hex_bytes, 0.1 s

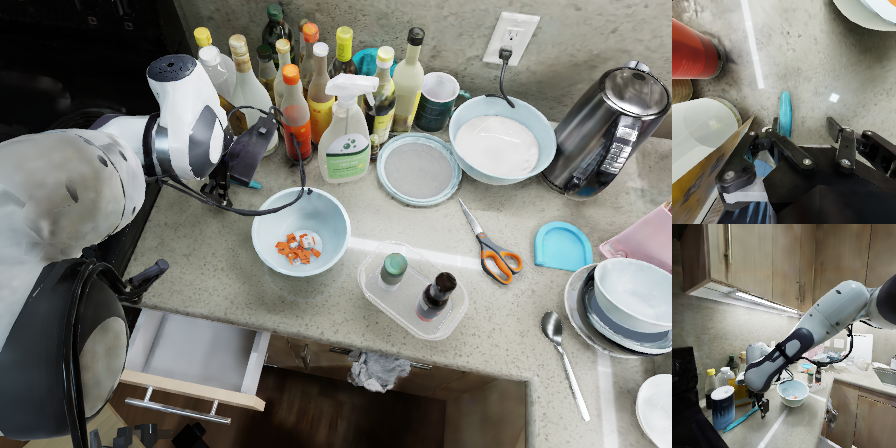R -209 791 483, 7 100 1, -32 4 -95, 71. Camera 805, 1 89 45, 100 -1 0

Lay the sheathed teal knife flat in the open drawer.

80080080080080080025C
